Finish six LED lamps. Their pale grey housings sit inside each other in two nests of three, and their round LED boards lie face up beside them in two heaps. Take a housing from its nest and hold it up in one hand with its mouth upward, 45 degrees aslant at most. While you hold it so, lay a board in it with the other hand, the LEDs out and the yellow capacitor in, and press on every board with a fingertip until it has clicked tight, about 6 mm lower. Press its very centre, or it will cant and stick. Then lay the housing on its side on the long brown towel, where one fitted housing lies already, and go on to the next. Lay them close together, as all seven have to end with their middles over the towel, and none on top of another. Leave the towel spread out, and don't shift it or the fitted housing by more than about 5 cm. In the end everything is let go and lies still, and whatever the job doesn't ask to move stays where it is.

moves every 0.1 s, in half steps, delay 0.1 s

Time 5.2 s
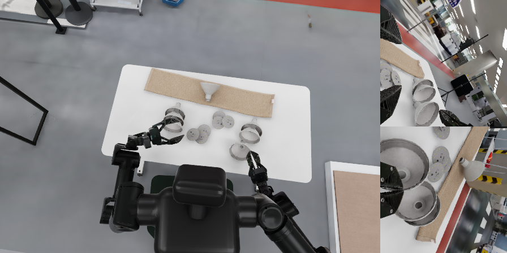C571 R583807323482547586594481530000e621731199 L503782345595510529520549416068e431778243

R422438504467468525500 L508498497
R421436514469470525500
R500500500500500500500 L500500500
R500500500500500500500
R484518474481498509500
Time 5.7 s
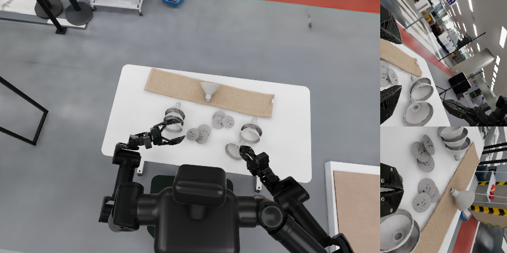C571 R573802322463559572590502544000e628725205 L503782345596509528520549415068e430778243

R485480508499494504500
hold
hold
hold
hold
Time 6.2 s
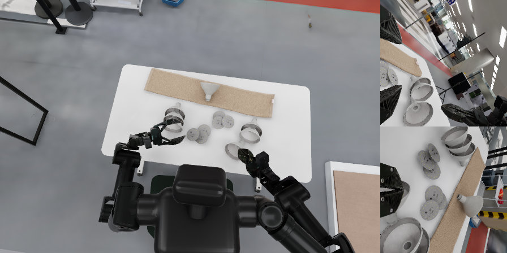C571 R571799323460559571589504546000e628725204 L503782345596509528520549415068e430778243

R504502497502504498514
R505506495501508496506
R508514487501516494508
R511520482501522492500
R512528474502528490514
R516532469504534487512
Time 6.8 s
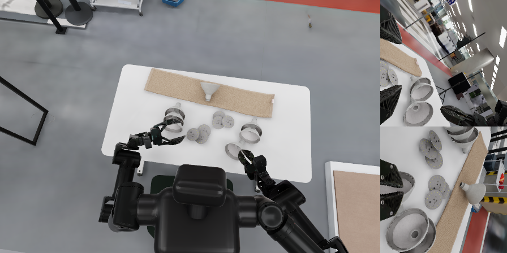C571 R575803321478559578595495531011e624727201 L503782345596509528520549415068e430778243

R515532467504536487519
R514530470504536487514
R511528476502530490516
R509526478503526493511
R506516487503518495509
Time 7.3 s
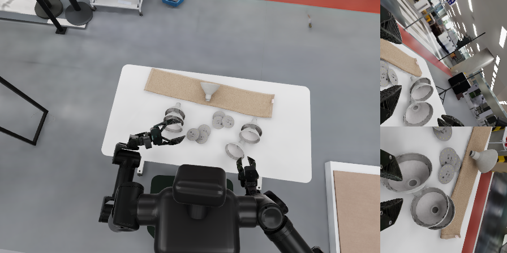C571 R580809314509556582598482501034e616733195 L503782345596509528520549415068e430778243

R502512490499510496505
R501504496
hold
hold
hold
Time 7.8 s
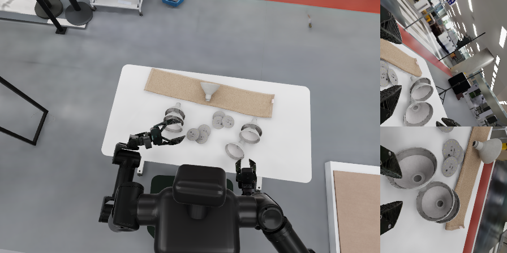C571 R581811313513556582598481497039e612737194 L503782345596509528520549415068e430778243

R501506506 L500498500
R502512512 L500496500
R502522528502502500500
R504532540
R505532546502502500493
R507528547502500500493 Le486494500
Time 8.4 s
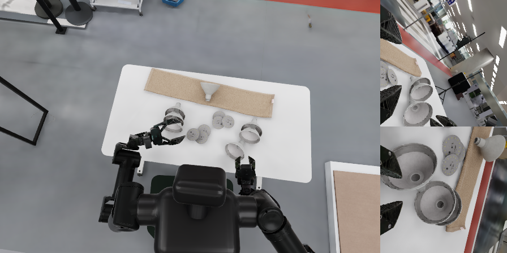C571 R582817320515555582598480496038e611744197 L504782345596509528520549415068e430778244

R505520536500500502492 Le486494500
R504512524500500500495
R502504512500500500467
R501502504500500500469
R500502500500500500479
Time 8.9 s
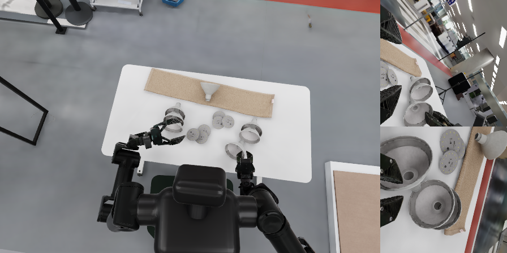C571 R583820325514555582598480496005e610750201 L503782345596509528520549415068e429778244

R500502500500500500495
R500500500500500500495
R500500500500500500495
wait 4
R502488498
R503474493
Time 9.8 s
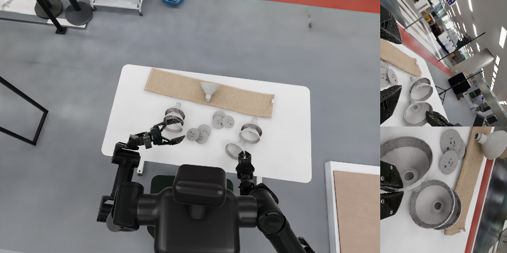C571 R583820325514556582598480496005e611749201 L503782345596509528520549415068e428777244

R501440492498498502495
R498416490497494505495
R472416512491480518495
R443438527482468527495
R440438546484464529495
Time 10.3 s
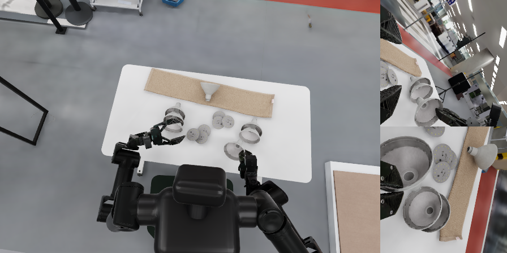C571 R576806324496565576599494511005e616745205 L503782345596509528520549415068e428777244

R440442556486464528495
R444446559486464528495
R442446559486464528495
R442448557484464529495
R439452554482464529495e544486645
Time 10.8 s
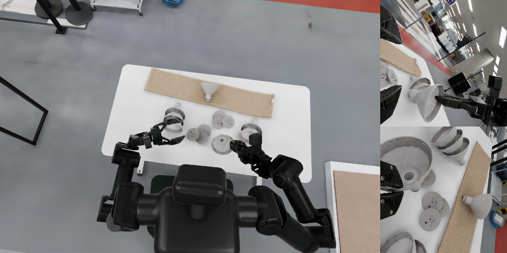C571 R557794335453569555587528541005e627751232 L503782345596509528520549415068e428777244

R441454553482464529495e530480641
R439452554482464529495
R441454551482464529495
R437452552482464529495
R441456549486470526495
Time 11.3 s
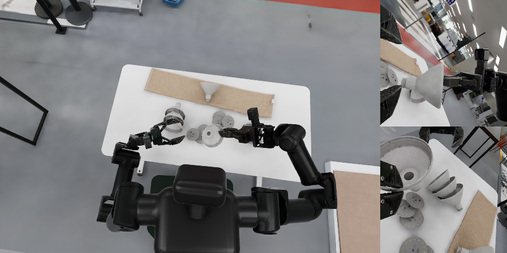C571 R541785344421559520558559557005e631747265 L503782345596509528520549415068e428777244

R442456545488472526495
R460470530491480518495e477480572
R475480522495488509495e493472546
R493492509498496502495
R499498506
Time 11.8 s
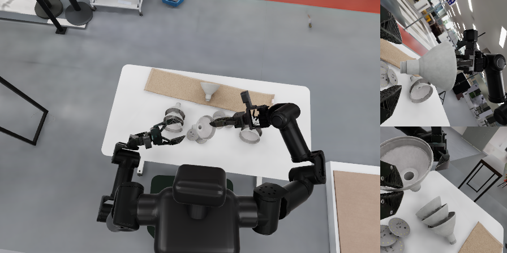C571 R532778351412548503540570559005e625746283 L503782345596509528520549415068e428777244

hold
hold
L509502503
L517502504
L540506508496500501500
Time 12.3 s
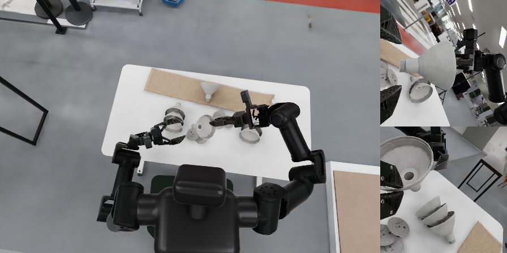C571 R532778351412548504540570559005e625745284 L505782345596509528520549415068e429778245

Re510484500 L555508514496500499500
Re512480500 L563504515498500498487
R504504499 L561506515498500498487e512506525
L544502511500500500486e499500522
L527506506500502502492
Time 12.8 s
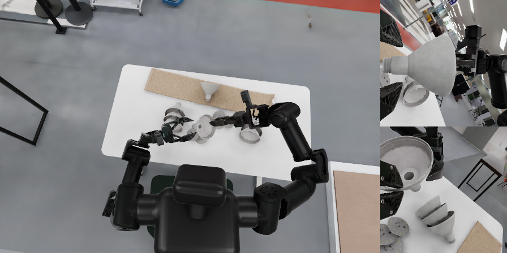C571 R532778351412548504541569559005e626744284 L518783349596508528521547414055e434780248

L512504502500500500460
L504502501500500500460
L500502500500500500460
L500500500500500500467
L500502500500500500467
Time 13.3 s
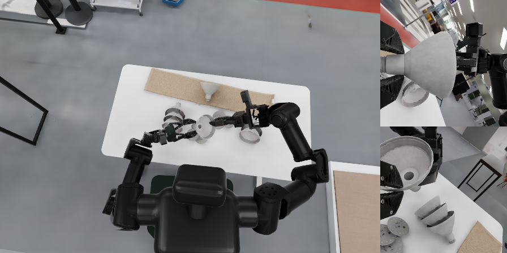C571 R532779351412548504541570559005e626743284 L520784349596508528521547414034e434780249

L500502500500500500467
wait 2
R500498500500500500525
R500498500500500500525
R502500500500500500521
R502502500500500500509
hold
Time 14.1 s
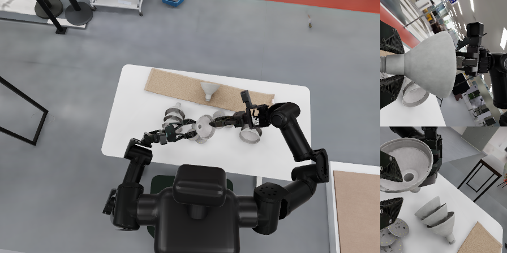C571 R532778351412548504540570559029e626743283 L520784349596508528521547414034e434780249

hold
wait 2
R510494500
R520488499
R549480501500498498506e527462492 Le485494506
R571470503501498496506e533448489 Le481494507
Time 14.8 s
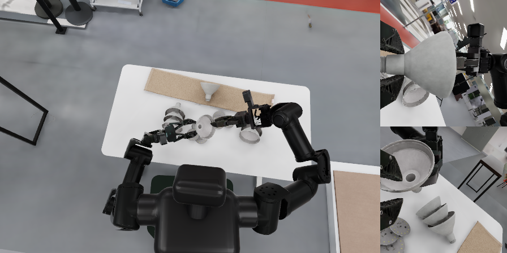C571 R536776350412547502539571559031e627740284 L520784349596508528521547414034e433780249

R576508523509492476516
R564548533512484460513
R546562537513480455519 L502498502497498496490
R541560540514478457514 L500498502495498493490
R540566538512478458519 L499500504488494488490
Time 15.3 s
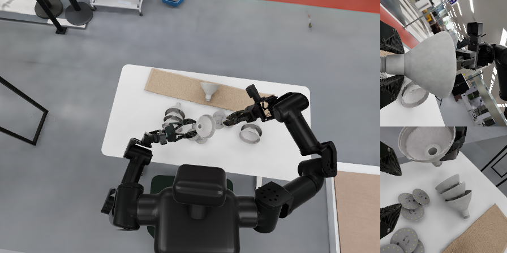C571 R553787357431572497549550571053e627732290 L520783349596507528522545414034e432779249

R538570537513480455514 L497502507483492482490
R534578535513480455518 L495502507481490481490e500500486
R529582532512478458513 L493502509479488479490e498498486
R527590530512478458516 L497504505479490479490
R525594531511478456511 L499504504481490479490
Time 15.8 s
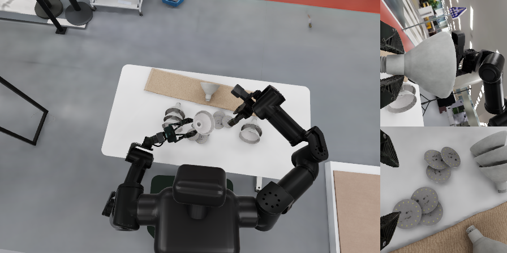C571 R564811367469595498549518586079e618730302 L519782351593494537537524410034e434780246

R520586525510480460513 L499502506481490481490
R513576522509484466509 L495502509481490481490e496498488
R510552515505490479508 L495500507486492486490e487496496
R505532507502492488500 L498506500491496491490
R505512507503496493500 L500504500495498495490
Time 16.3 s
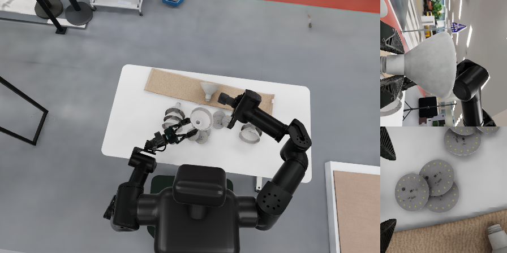C571 R567826371490600501541503591091e611732307 L519782352589487543545508411034e435780243

R501502504 L500504500
R498500502
hold
hold
hold
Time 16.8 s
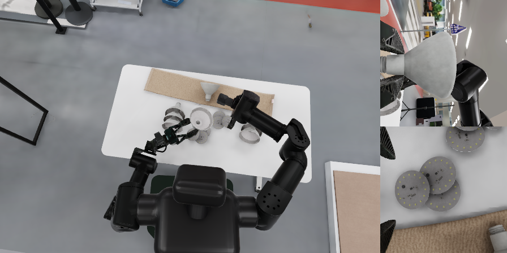C571 R567826371491600502541502591092e609733308 L519782352589486544545507411034e436780243

hold
R496512503
R492526503
R488548502502502502500
R484564502
R489558496
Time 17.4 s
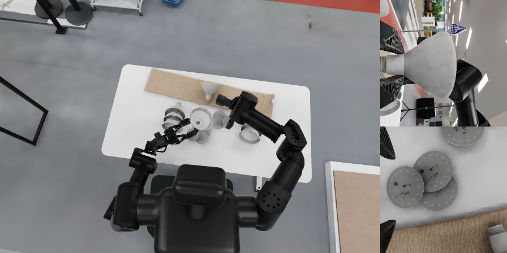C571 R566834373490599504542500591092e607736308 L519783352589486544545507411034e436780243

R491542497
R498520500500500500474
R499508496500500500474
R500502498500500500478
R502500498500500500490
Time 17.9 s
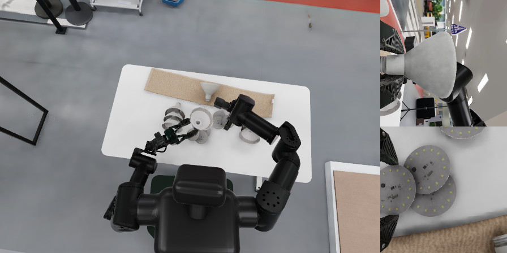C571 R564839372490599504541501591076e605739308 L519783352589486544545507411034e436780243

R502498500500500500490
R502498500498500500490
hold
hold
R498484500
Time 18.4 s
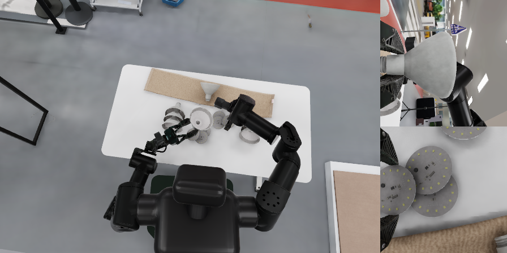C571 R565839372490599503542501591076e605738308 L519783352589486544545507411034e436780243

R500472500
R500442502
R502418500500498500490
R490392500502490502490
R483382496500484500490
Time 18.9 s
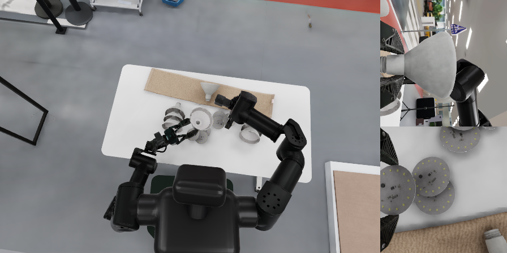C571 R564823371490599502539502592076e609731309 L519783352589486544545507411034e436780243

R477374495500478500490
R475370496502476502490e517432507
R477368495502478502490e513432504
R477370495500478500490
R475368496500478500490
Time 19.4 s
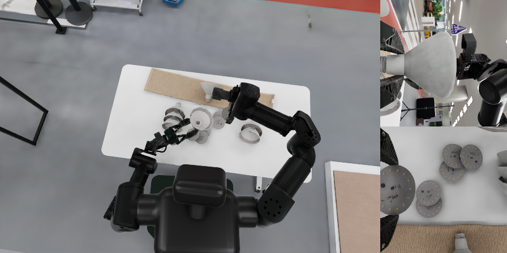C571 R557792367488599497519505598076e612714311 L519783352589486544545507411034e436780243

R473368496502478502490
R455380487502476502490
R440388477500476502490
R413426461500480500490
R396456455502484500490
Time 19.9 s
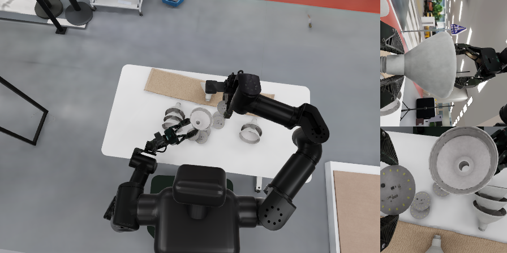C571 R544764362488599495501505600076e608699313 L519783352589486544545507411034e436780243

R393486449498486500490
R402496456500490502490
R432504466
R456504474
R480502489
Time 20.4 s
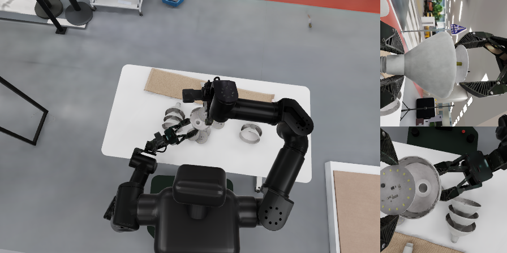C571 R523763352488599494494505600076e596698319 L519783352589486544545507411034e436780243

R493500495
hold
hold
R496506499496498501490
R493510497492498501490
R489522494488498502490
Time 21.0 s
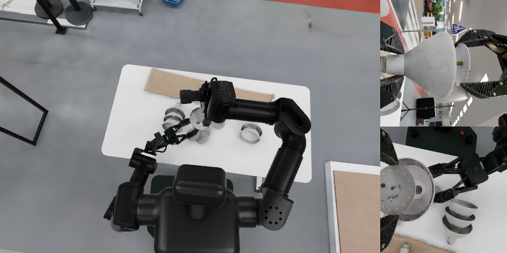C571 R522763352487599492493507599076e594699320 L519783352589486544545507411034e436780243

R485530494488496502490
R489528494492498499490
R493522495
R496512499500500500514
R498506500500500500508
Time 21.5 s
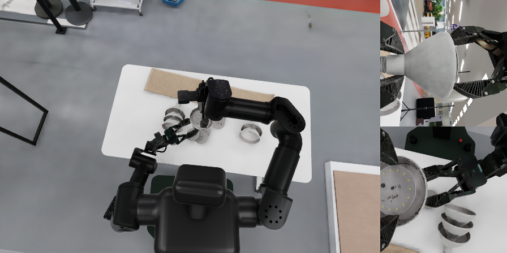C571 R519769351487598486491513599080e592701321 L519783352589486544545507411034e436780243

R500500500500500500506e500492500
hold
hold
hold
hold
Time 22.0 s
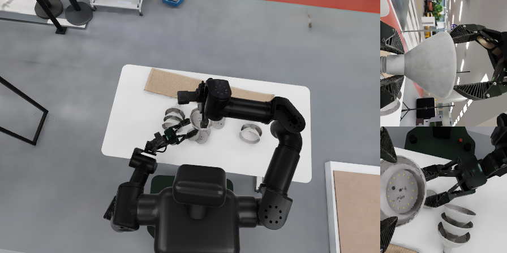C571 R519769351487598486491512599084e592701321 L519783352589486544545507411034e436780243

hold
hold
R504488501
R509474503
R517458506504504514472
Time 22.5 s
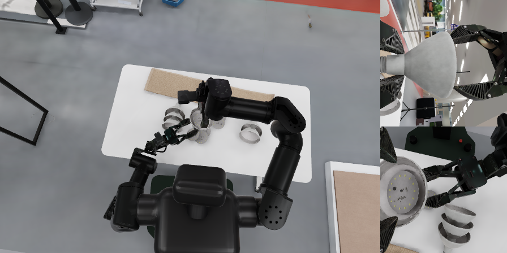C571 R520767351487598486491513599084e595701320 L519783352589486544545507411034e436780243

R524450509508506527472
R523460507508506525466
R516476502505504517479
R506490499502502510489
Re509494495
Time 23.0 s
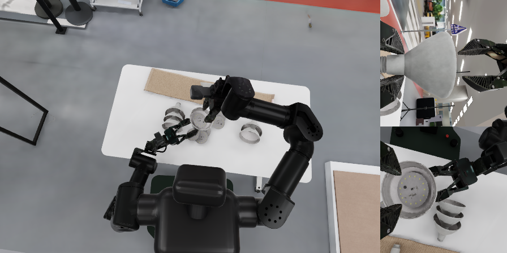C571 R524758353470595492493506600046e605702315 L519783352589486544545507411034e436780243

Re502490498
hold
hold
hold
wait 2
R496512499500500502474
